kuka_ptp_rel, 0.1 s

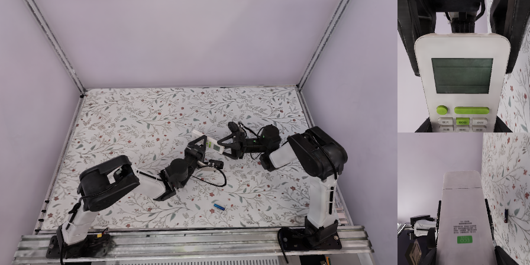R joints 21 122 44 78 -69 91, 317 -102 133, -1 100 0, 0 0 -100, 54. L joints -61 128 59 69 -30 90, 337 -39 134, 85 -52 0, 1 1 -100, 55. Camera -116 -2 889, 55 -2 -83, -3 -100 1

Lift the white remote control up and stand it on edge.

R: PTP_REL {A1 0.00, A2 -0.02, A3 0.00, A4 -0.04, A5 0.00, A6 -0.08}
R: GRIP(13.6)
L: GRIP(80.1)
